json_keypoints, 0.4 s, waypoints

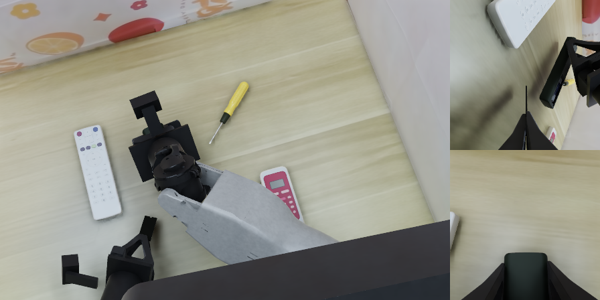R 483 95 42, 65 15 -75, 19 -98 -2, 38. L 303 149 58, 76 -31 -58, 51 -29 81, 1. Camera 150 43 980, 29 -6 -96, -22 -98 0
{"right": {"points": [405.3, 77.4, 131.8, 477.8, 123.2, 43.0, 488.9, 66.5, 41.6]}, "left": {"points": [212.4, 186.1, 127.4, 308.2, 146.4, 66.3, 297.7, 152.5, 49.4]}}

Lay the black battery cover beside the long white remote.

{"right": {"points": [410.4, 70.2, 115.7, 487.0, 95.9, 26.4, 490.9, 76.3, 26.4]}, "left": {"points": [212.8, 187.5, 110.8, 308.3, 148.0, 49.0, 298.0, 153.6, 32.7]}}
